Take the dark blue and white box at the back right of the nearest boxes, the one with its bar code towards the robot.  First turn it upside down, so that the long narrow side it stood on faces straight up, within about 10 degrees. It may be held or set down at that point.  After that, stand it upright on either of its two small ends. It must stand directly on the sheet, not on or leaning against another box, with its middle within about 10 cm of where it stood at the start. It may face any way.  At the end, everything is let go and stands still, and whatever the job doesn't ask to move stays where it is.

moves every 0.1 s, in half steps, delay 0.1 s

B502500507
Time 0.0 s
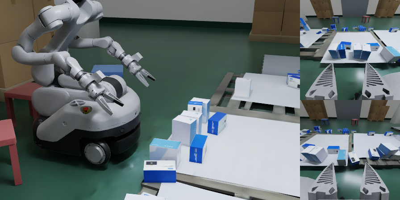C520 R460658643574561472465499406119e327599713 L505663775574563476468502405119e364594826

B504500512
B505501516
B507501519
B508501519
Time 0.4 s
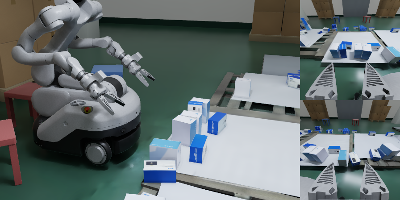C520 R463658644574561474467499406119e328599711 L504663777574563478470502405119e363594825

B508501519
B508501519
B508501519
B508501519
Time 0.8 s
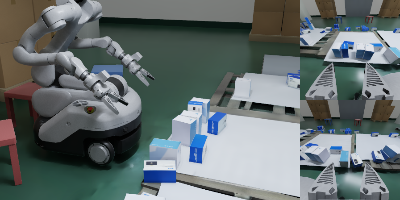C520 R468659646575561477471499404119e331599708 L504663781575563481474502404119e361594823

B509501519
B509502519
B509502519
B509502519
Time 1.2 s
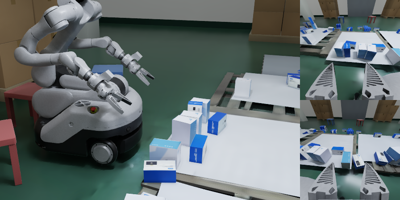C520 R473659648576561479474499403119e334599705 L504663784576563484477502403119e360594821

B509502519
B509502519
B509502520
B509503519
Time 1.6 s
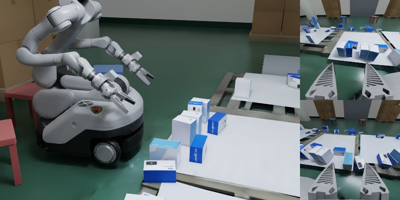C520 R478659651577561482478499402119e337599702 L504663787576563486481502402119e358594819

B509503519
B509503519
B509503519
B509502519
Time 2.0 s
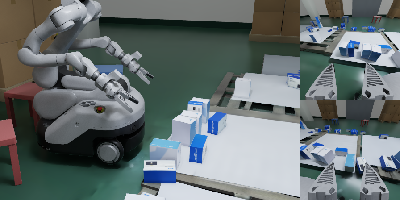C520 R483659653578561485482499402119e340599699 L504663791577563489485502401119e357594817

B509502519
B509502519
B509503519
B509503519
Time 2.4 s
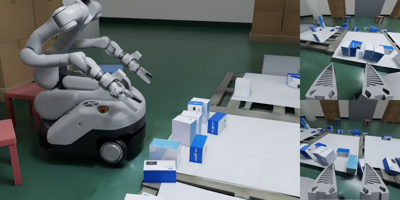C520 R488659656578561488486499401119e344599696 L504663794577563492489502401119e356594815

B509503519
B509502520
B509502519
B509502519
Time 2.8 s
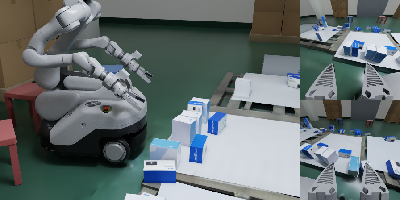C520 R493659659579561491490499401119e347599694 L503663798577563495493502400119e355594813

B509502519
B509503519
B509503519
B509503520
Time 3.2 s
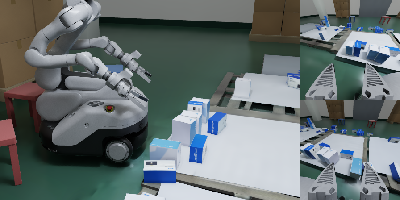C520 R498659662579561494493499400119e351599691 L503663801577563498496502400119e354594810

B509502519
B509502519
B509502519
B509502519
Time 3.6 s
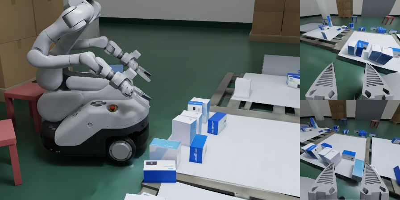C520 R502659666579561497497499400119e354599689 L502663805577563501500502400119e353594808

B509502520
B509502519
B509502519
B509502519
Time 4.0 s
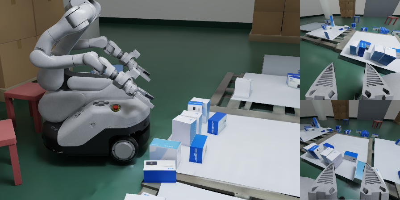C520 R507659669579561500501499400119e358599687 L501663808577563504504502400119e352594806

B509502519
B509502519
B509502519
B510502519
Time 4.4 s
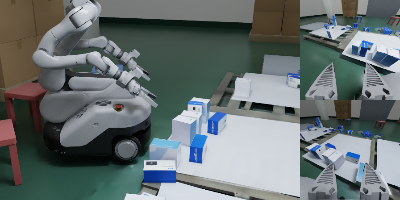C520 R511659673579561504505499400119e361599685 L500663812577563507508502400119e351594804

B510502519
B510502519
B510502519
B509502520
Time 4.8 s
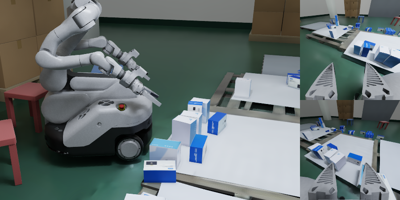C520 R515659677579561507509499400119e365599683 L499663815577563510512502401119e350594801

B509502519
B509502519
B509502519
B510502519
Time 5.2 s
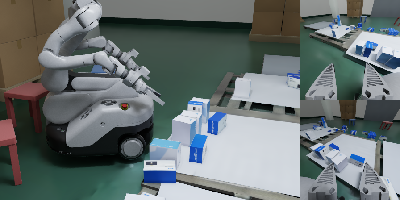C520 R519659681578561510512499401119e369599681 L497663818576563513516502401119e349594799

B510502520
B510502519
B510502519
B509502519
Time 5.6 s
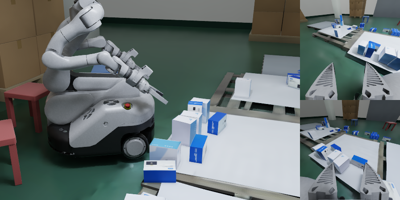C520 R523659685578561513516499401119e373599680 L496663822576563516519502402119e349594796

B509502519
B509501519
B509501519
B510501519
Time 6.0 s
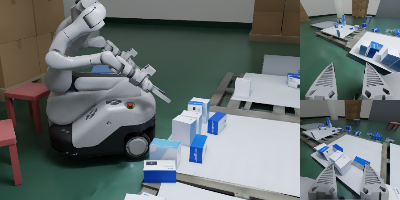C520 R527659689577561516520499402119e377599678 L495663825575563519523502403119e348594794

B510502519
B510502519
B510502519
B509501519
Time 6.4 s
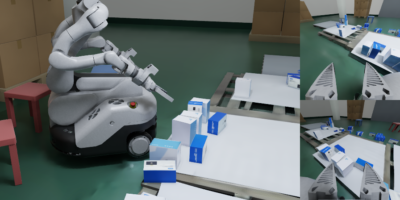C520 R530659694577561518524499403119e381599677 L493663828574563522527502404119e348594792

B508501514
B506501508
hold
hold
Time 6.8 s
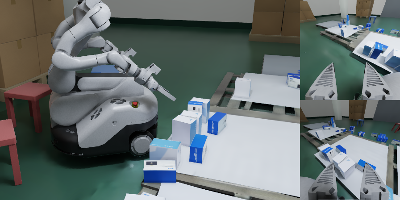C520 R533659697576561521526499404119e384599676 L492663830574563524529502404119e348594790

hold
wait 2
R504502501e502502499
R512512501499494498500e510510493
R526526503495488494500e523520486
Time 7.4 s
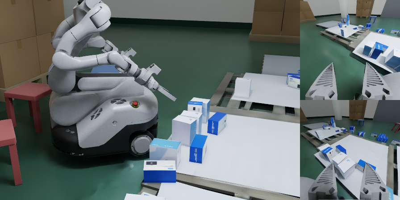C520 R533659698576561521527499404119e386599676 L492663830574563524529502404119e348594790

R542536500492482493500e537532480
R552544499492476491500e552540473
R562548493490474491500e563544468
R567556484486470492500e574546467
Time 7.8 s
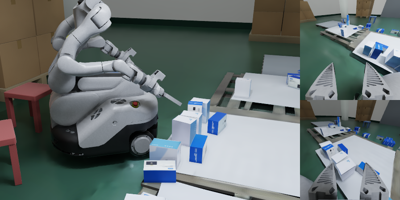C520 R541669697575560529540493409119e394605671 L492663830574563524529502404119e348594790

R572556473484468491500e585546464
R572556461481466492500e594540465
R568554445480466496500e600536465
R563550433479468500500e604528466
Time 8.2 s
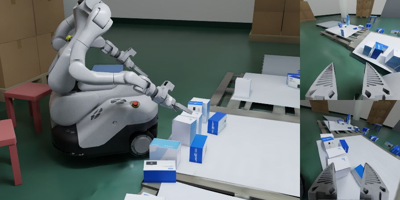C520 R553682691569562538560482422119e410614664 L492663830574563524530502404119e348594790

R558544423479470502500e603520468
R549536416480474503500e601512469
R538526411484476506500e594504471
R527520414485480508500e586500475
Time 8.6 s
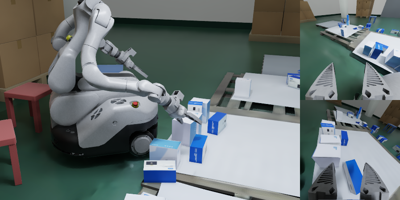C520 R562693674558570542575474439119e430617658 L492663830574563524530502404119e348594790

R521512423488484507500e575496480
R512506437490486505500e561492483
R508500452493490504500e546492486
R506498473495494503500e529496492
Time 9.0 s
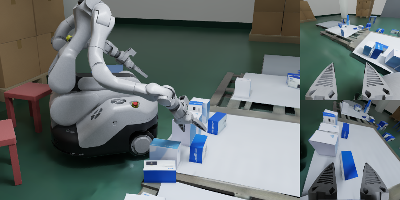C520 R565696660549576542583475450119e443617654 L492663830574563524530502404119e348594790

R505496489e513498498
R503496497
hold
hold
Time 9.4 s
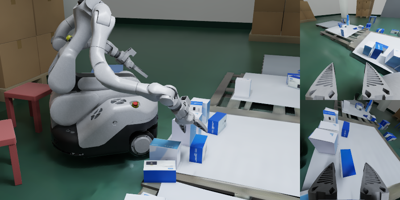C520 R565696658548577542584475452119e446616653 L492663830574563524530502404119e348594790

hold
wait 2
R505510504
R508520509
R510524515
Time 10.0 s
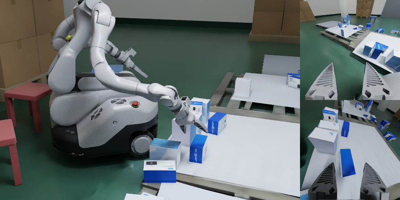C520 R566697657548577542584475452119e447616654 L492663830574563524530502404119e348594790

R512524516
R510526515e511498497
R510524515e512496495
R512522510
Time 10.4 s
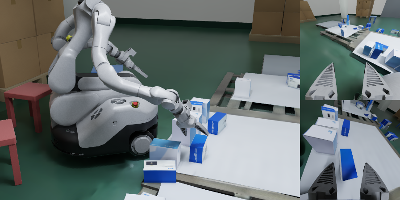C520 R567703660547578542584475452119e450617655 L492663830574563524530502404119e348594790

R514522515
R514522515
R513522514
R511522514
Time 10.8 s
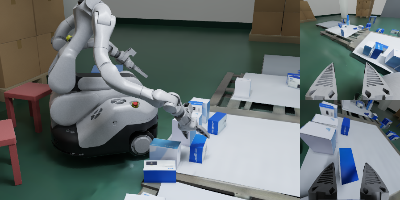C520 R570707662547578542584475452119e453617656 L492663830574563524530502404119e348594790

R510522515
R512524516
R514524517
R514524517
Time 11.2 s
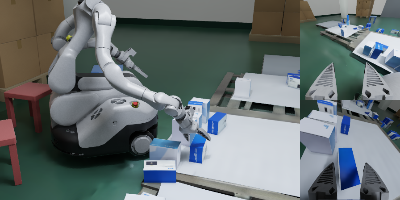C520 R572712664547578542584475452119e457617658 L492663830574563524530502404119e348594790

R514522517
R512520516
R514520517
R513522518
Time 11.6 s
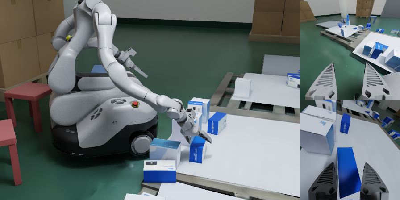C520 R574717666547578542584475452119e462616660 L492663830574563524530502404119e348594790

R514522517
R513516514
R511510512
R507504510502500501460
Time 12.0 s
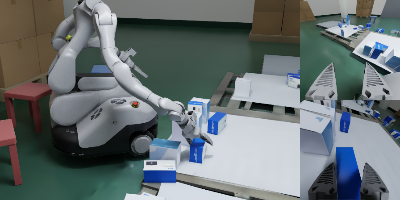C520 R576721668548578542584475452119e467616663 L492663830574563524530502404119e348594790

R502502507502500501460
R501500504501500498480
R503498505501500498495
R501498504500498500494
